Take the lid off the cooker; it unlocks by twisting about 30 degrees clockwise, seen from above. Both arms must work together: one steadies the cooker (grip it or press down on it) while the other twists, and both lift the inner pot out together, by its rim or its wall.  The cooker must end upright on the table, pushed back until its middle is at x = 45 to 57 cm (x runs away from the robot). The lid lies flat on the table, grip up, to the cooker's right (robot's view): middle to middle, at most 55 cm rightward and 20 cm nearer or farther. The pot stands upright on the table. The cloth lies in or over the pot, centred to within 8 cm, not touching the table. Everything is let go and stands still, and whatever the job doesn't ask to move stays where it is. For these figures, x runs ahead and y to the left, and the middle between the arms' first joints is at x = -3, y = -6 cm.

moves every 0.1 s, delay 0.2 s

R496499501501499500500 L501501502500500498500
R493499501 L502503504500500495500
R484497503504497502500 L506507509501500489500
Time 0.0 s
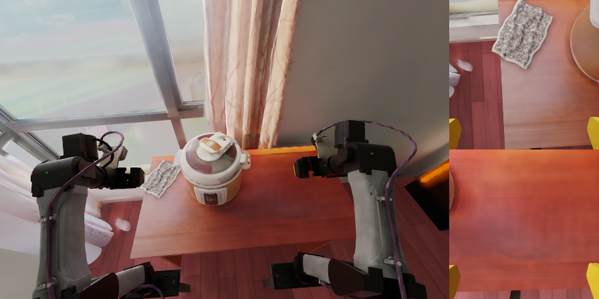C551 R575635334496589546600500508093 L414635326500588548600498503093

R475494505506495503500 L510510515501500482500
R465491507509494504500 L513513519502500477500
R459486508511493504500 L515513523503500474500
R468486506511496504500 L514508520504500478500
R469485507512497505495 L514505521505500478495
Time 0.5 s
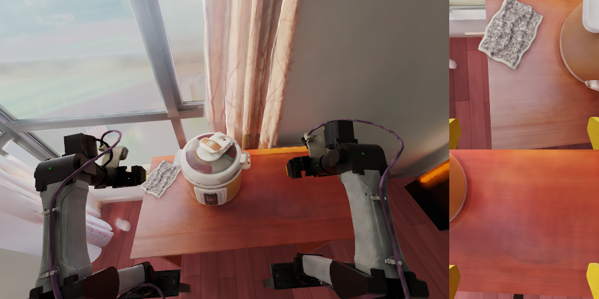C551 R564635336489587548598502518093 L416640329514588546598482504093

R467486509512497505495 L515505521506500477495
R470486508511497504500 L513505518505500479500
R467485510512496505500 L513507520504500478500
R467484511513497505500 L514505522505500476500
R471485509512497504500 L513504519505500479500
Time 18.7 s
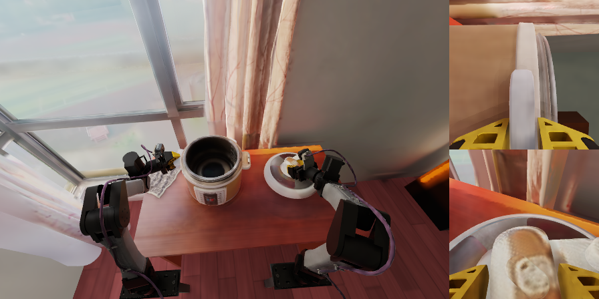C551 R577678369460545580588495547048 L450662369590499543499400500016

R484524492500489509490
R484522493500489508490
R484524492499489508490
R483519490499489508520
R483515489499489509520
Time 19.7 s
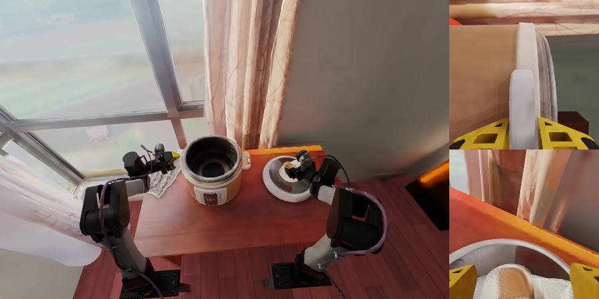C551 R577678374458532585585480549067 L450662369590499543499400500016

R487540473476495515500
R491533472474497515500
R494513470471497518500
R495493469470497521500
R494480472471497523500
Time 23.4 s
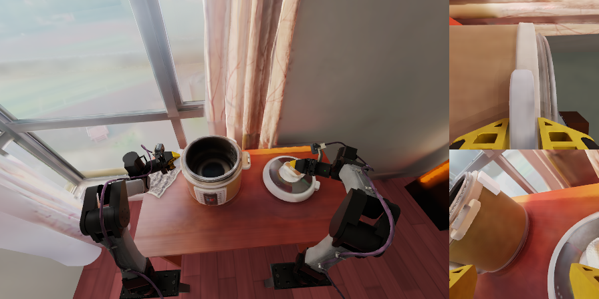C551 R572661360423534554561565545067 L450662369590499543499400500016

R464501499486497516500
R459500499486497518500
R459498501486497519505
R461494502487498519505
R461488504490498519500
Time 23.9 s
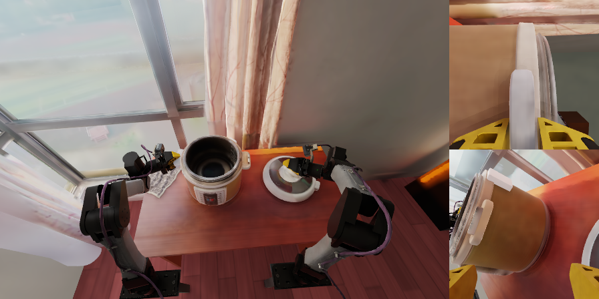C551 R561663359415528545544585529069 L450662369590499543499400500016

R461485504491498519500
R461482505492498519500
R462480507492499518500
R464477507493499518500
R465476508494499519500
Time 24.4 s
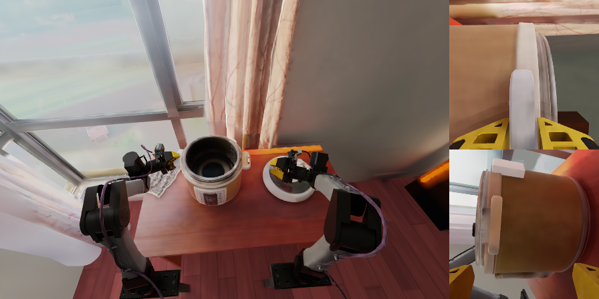C551 R546665359409515538519598507071 L450662369590499543499400500016

R463479511497500515500
R461485512499501511500
R463487512501502508500
R478486512505505504500
R486489515506507502500
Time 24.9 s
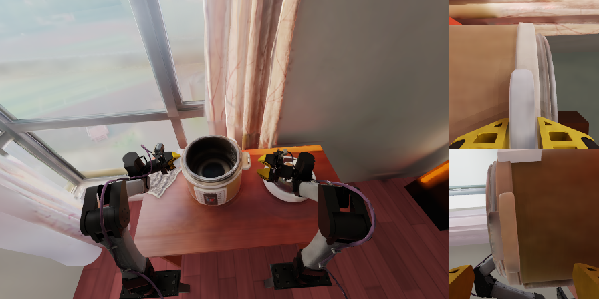C551 R531662360405503531502600494071 L450662369590499543499400500016

R487492516506507501500
R484494516507507501500
R485493516507506500500
R489490516509507500500
R491487516509507500500
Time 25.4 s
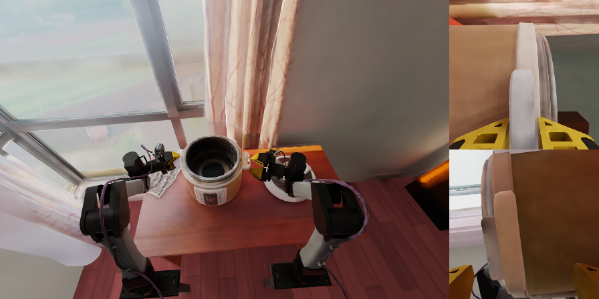C551 R525662361405503531500600491071 L450662369590499543499400500016

R491489516509506500500
R490489516509506500500
R489490516508506500500
R492491514508506500500
R494491513508506500500
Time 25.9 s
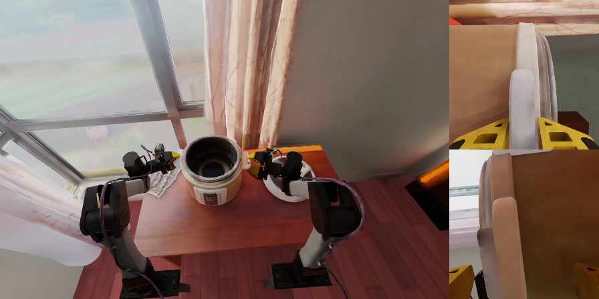C551 R523662363405503532500600493071 L450662369590499543499400500016

R497491513508506500500
R497491512508505501500
R497491512508505501500
R497491511508505500500
R498490509508504500500
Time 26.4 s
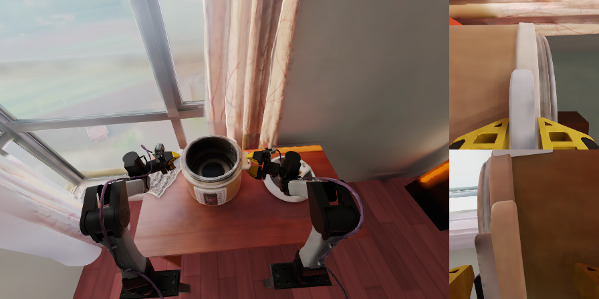C551 R522662364406502533500600493071 L450662369590499543499400500016

R499490507507503500500
R500493504505502500500
R500496502503501500500
hold
hold
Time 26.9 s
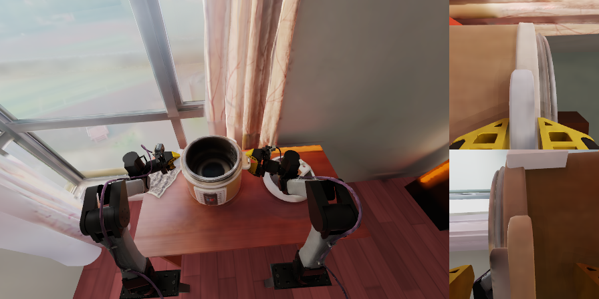C551 R521659366407500537500600499071 L450662369590499543499400500016

hold
hold
R500501499500500500460
R500501499500500500460
R500501499500500500460
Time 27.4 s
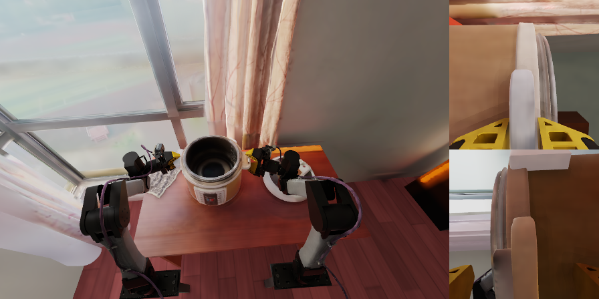C551 R521659366407500537500600499054 L450662369590499543499400500016

R500501499500500500467
R500501499500500500476
R500500499498500500485
R500500499498500501485
R500500499498500501485
